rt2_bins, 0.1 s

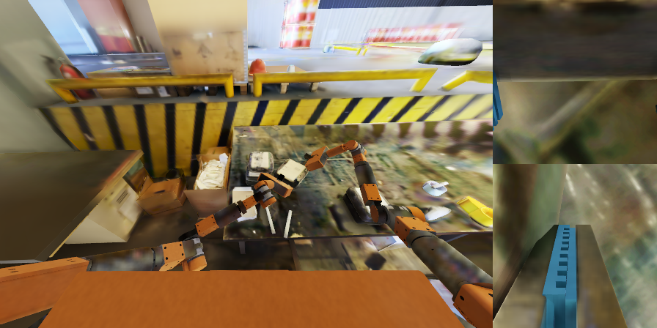R 707 -341 106, 38 50 -78, 81 -58 1, 0. L 571 -195 90, 57 -51 -64, -67 -74 0, 64. Base. Camera 59 -1 704, 74 1 -67, 0 -100 -2

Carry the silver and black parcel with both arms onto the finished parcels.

0 125 125 130 129 128 125 255 126 126 130 129 129 126 68 128 128 128
